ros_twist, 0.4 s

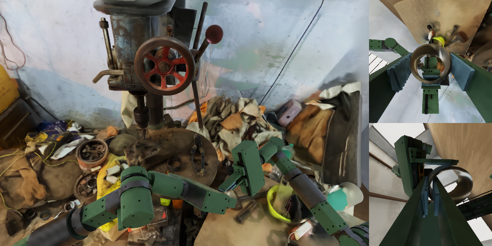R 409 69 428, -58 81 0, -40 -29 -87, 7. L 391 75 409, 13 -78 -61, 70 51 -50, 55. Camera 110 236 918, 77 -11 -63, -10 -99 4

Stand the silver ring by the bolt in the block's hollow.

right_twist: {linear: {x: 0.009, y: -0.005, z: -0.001}, angular: {x: 0.00, y: 0.00, z: -0.01}}
right_gripper: {position: 0.031}
left_twist: {linear: {x: -0.003, y: 0.000, z: -0.003}, angular: {x: 0.00, y: 0.00, z: 0.00}}
left_gripper: {position: 0.015}
